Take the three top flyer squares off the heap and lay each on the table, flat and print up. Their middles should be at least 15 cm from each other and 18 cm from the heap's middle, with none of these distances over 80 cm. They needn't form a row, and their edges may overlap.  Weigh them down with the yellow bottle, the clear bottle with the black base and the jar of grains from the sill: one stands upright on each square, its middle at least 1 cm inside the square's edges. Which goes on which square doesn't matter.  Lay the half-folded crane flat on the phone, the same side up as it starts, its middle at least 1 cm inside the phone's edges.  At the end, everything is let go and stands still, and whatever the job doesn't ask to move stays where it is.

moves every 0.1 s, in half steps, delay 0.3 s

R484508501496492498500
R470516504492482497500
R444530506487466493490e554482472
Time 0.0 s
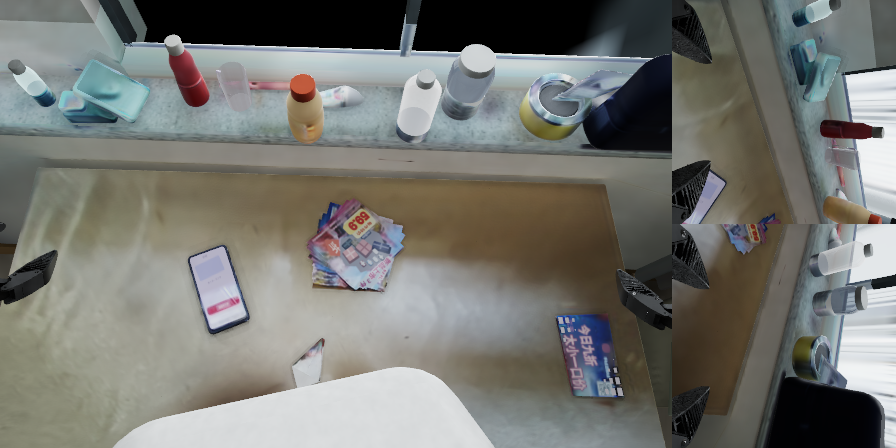C569 R609663300472556578594501533093e569659201 L390666311537558572589499455092e408655200

R426540508483456491490e572472468
R414552505479450488485
R408554507479446486489
R404552509481444483486e575462514
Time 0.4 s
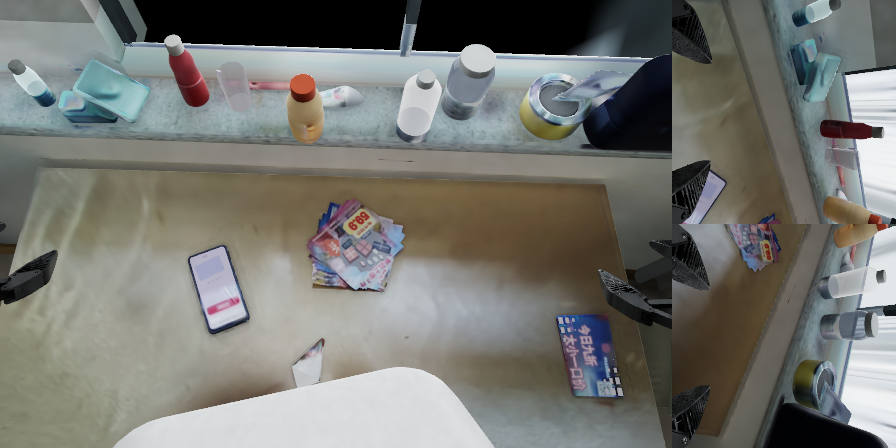C569 R600667301462561569588500548089e575657199 L390666311537558572589499455092e408655200

R407548511484444481490e580456526
R408552507484444479486
R406552509486446479490
R409548513490446477486e548462571
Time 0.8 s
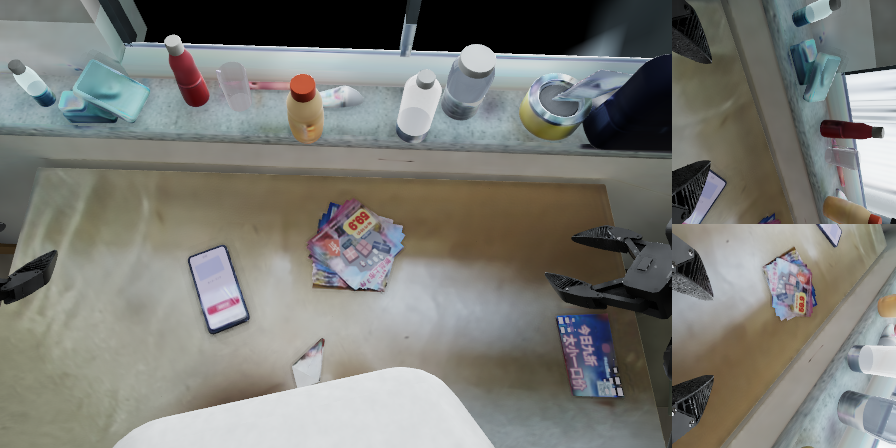C569 R580678303447576539559500581070e590649202 L390666311537558572589499455092e408655200

R407546513492444477490e540458579
R411546511494444474486
R409548511496444476490
R409546513500444476486
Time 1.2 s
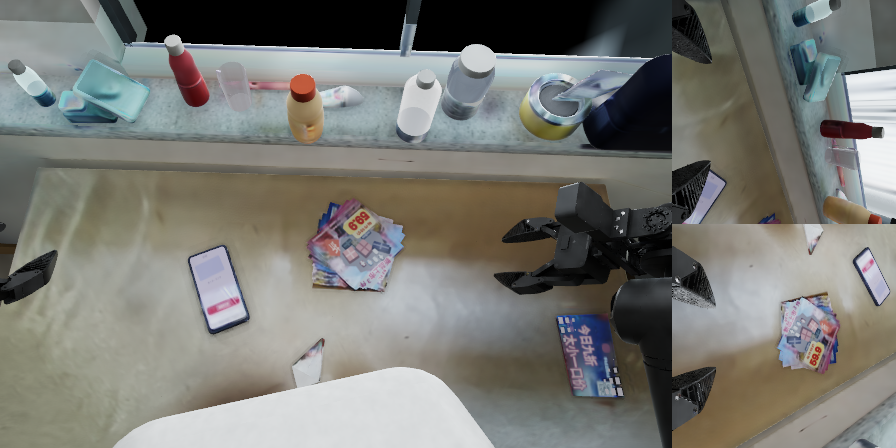C569 R561688305451586512524500597055e598643214 L390666311537558572589499455092e408655200

R409546515502446476490e473484590
R407544515504446478486e467484589
R411544515506444477490
R411544513508446477487
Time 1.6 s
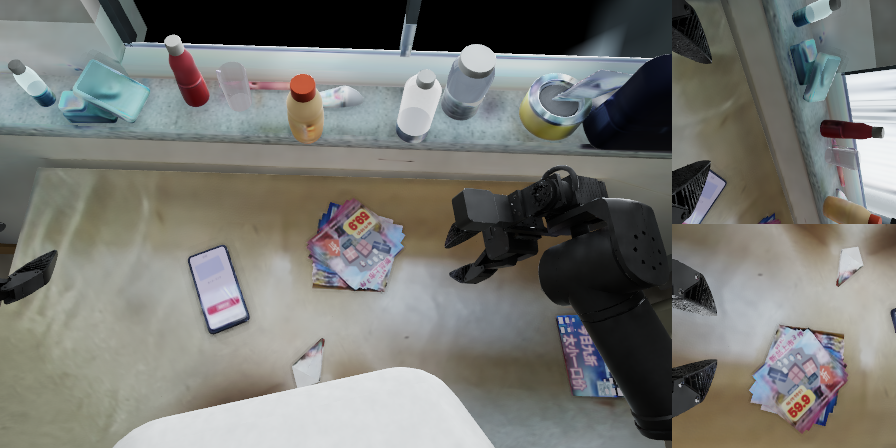C569 R543698307465594495485500599040e595641231 L390666311537558572589499455092e408655200

R417540513508450479491
R431534511509458483490e454486556
R445528512509466487494e464484547
R465518509507478491495
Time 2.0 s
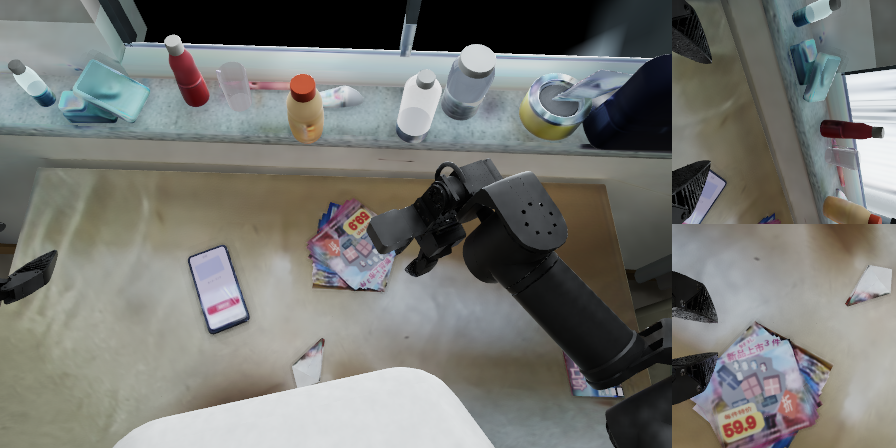C569 R528706310482598490453500588028e587640244 L390666311537558572589499455092e408655200

R474512506504486496500
R490506503502492498500
R496500504
hold
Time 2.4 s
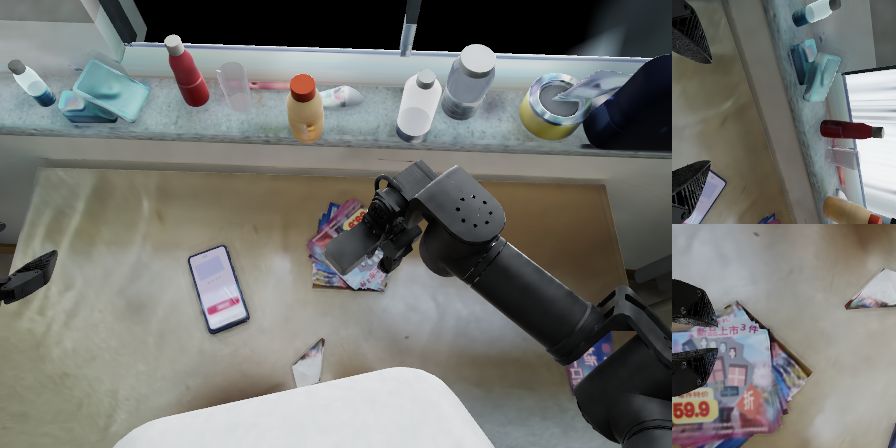C569 R517712312491599493435500576020e580638252 L390666311537558572589499455092e408655200

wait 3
R489512487
R480524471
R477532468
R484534477
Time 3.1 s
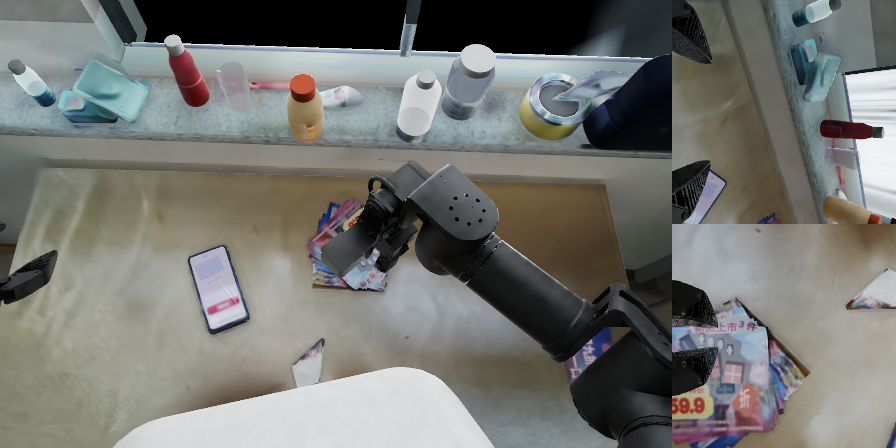C569 R517712312492599494434499575019e578638252 L390666311537558572589499455092e408655200

R495532490
R499532492e498496506
R500520496498498498481e501494508
R504506500500498498481
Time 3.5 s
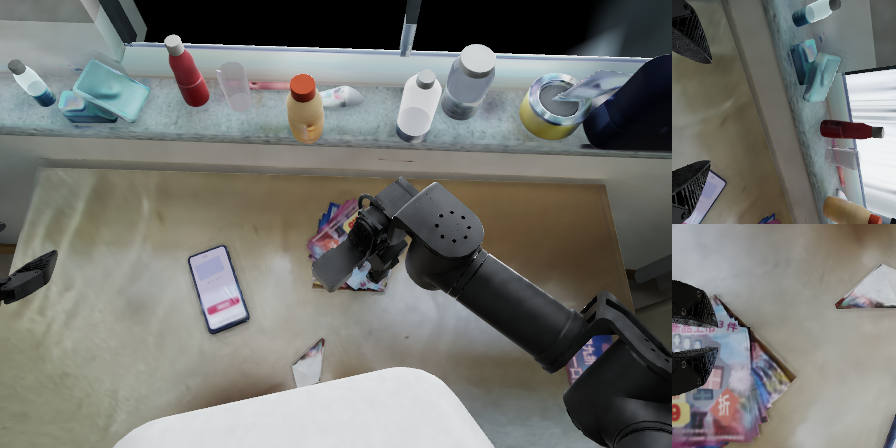C569 R513718308492599494433499575019e577640251 L390666311537558572589499455092e408655200

R502498502500500500488
R500498500500500500492
R502500500500500500492
R502500500500500500492
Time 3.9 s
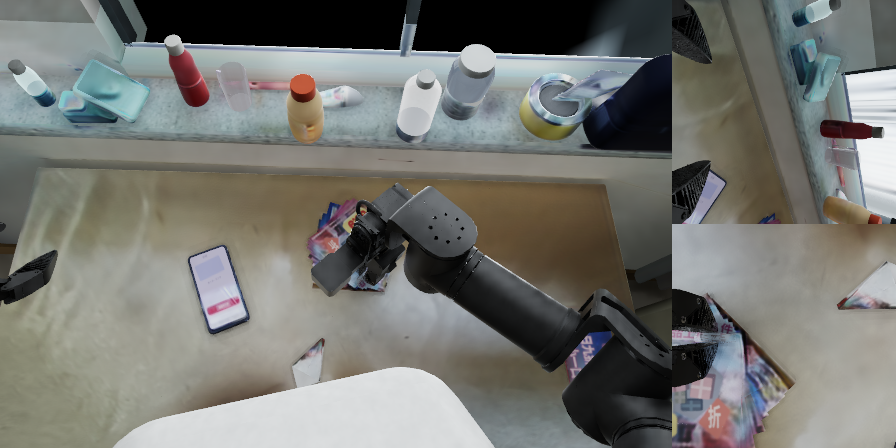C569 R513721307492599493433500574009e577640251 L390666311537558572589499455092e408655200

R502482500
R500464500
R498462502
R498468502
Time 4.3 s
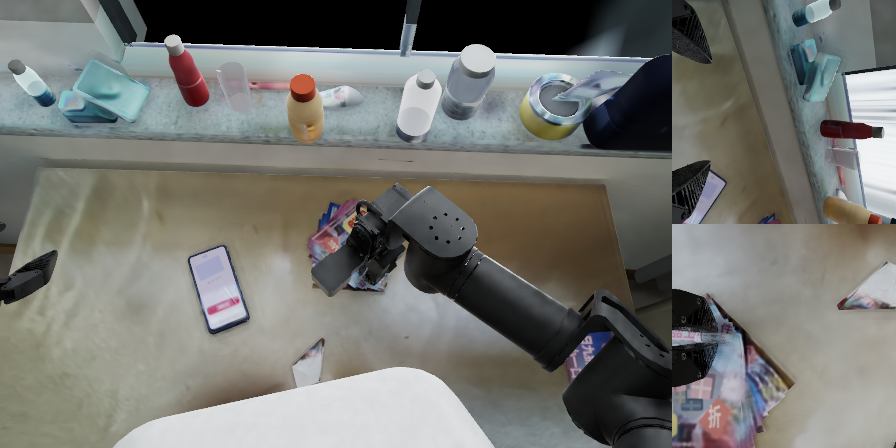C569 R514720307493599493433501574009e577640251 L390666311537558572589499455092e408655200

R500484502
R500494502
hold
hold
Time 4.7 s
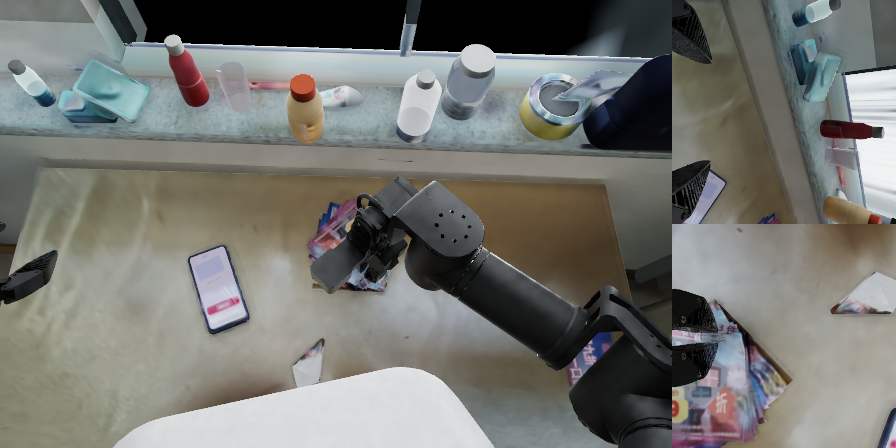C569 R513714307492599493433500574009e579639252 L390666311537558572589499455092e408655200

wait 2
R520494500
R540488499
R576488500
R598488498
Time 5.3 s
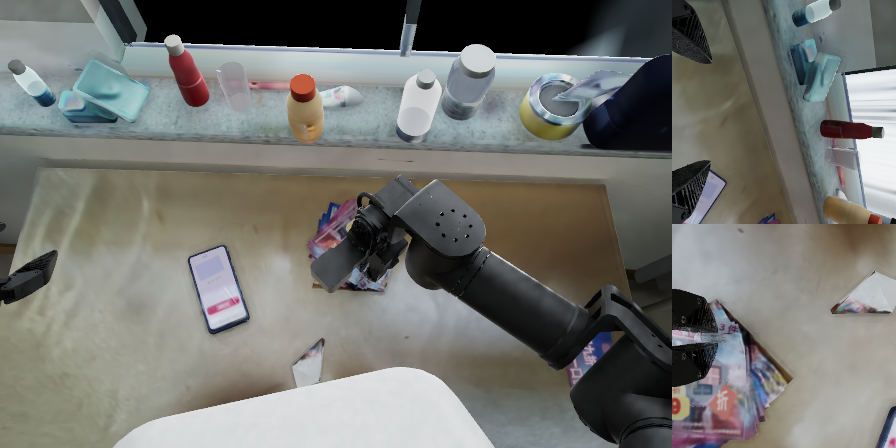C569 R514713307492599493433500574009e581638251 L390666311537558572589499455092e408655200

R622494500
R628498500
R634502498
R636504499
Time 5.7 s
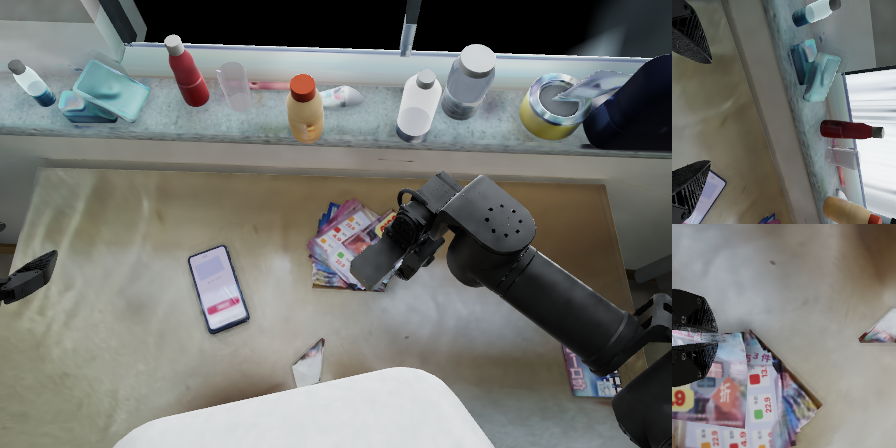C569 R533711307492599493432500574009e592633246 L390666311537558572589499455092e408655200

R636504499
R636504499
R636502499
R637500501
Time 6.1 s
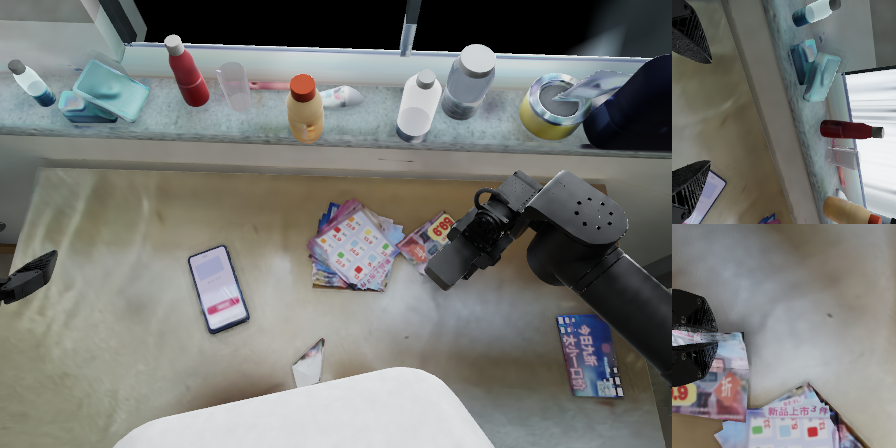C569 R560711307492599493432499573009e604626240 L390666311537558572589499455092e408655200

R629500502
R619502503
R594514503
R580524502
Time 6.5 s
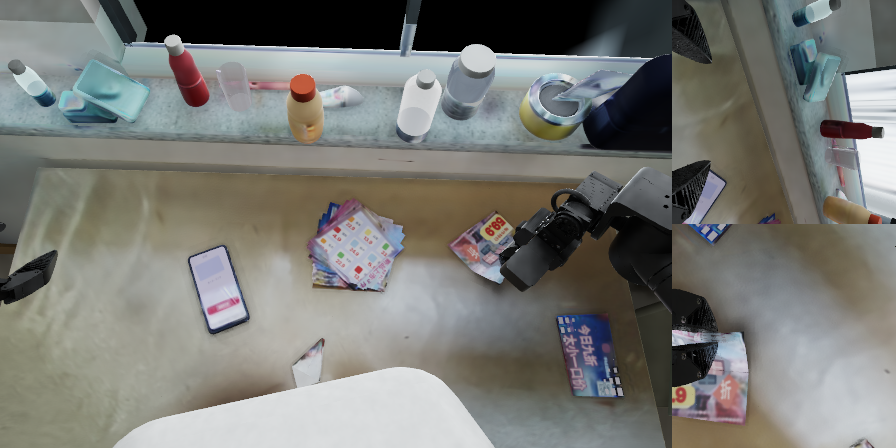C569 R586712306492599493432500573009e610620237 L390666311537558572589499455092e408655200

R556538500
R546544500
R530536500
R522526498
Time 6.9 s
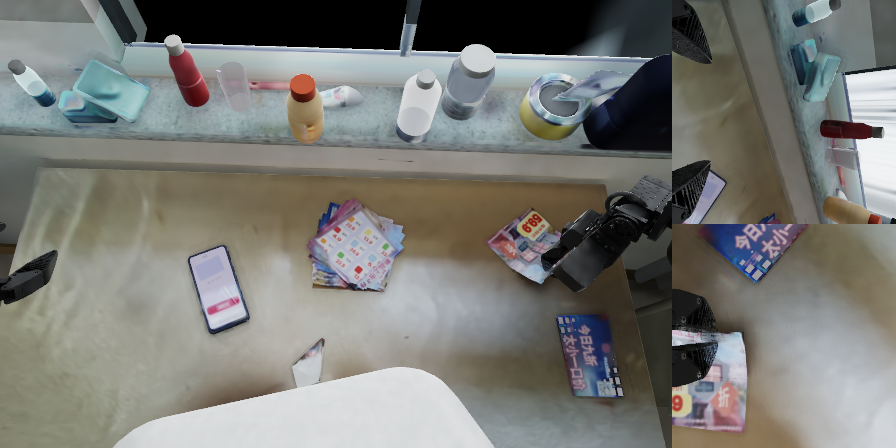C569 R602716307492599493433500574009e610618239 L390666311537558572589499455092e408655200

R510514499500500500514
R502506498500500500510
R500500500500500500508
hold
